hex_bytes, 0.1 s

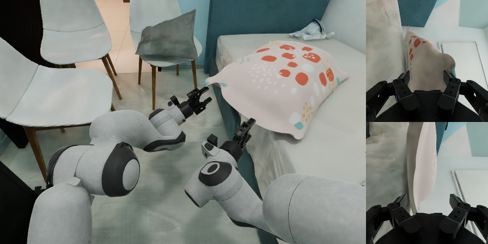R 251 517 499, 66 -15 73, -11 -99 -11, 85. L 123 560 763, 81 -35 47, -31 -94 -17, 68. Camera 1008, 1 70 72, 100 -1 0

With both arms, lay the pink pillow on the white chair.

7F672A87D73D7F47FA0157D37FE81E7DA85481F000
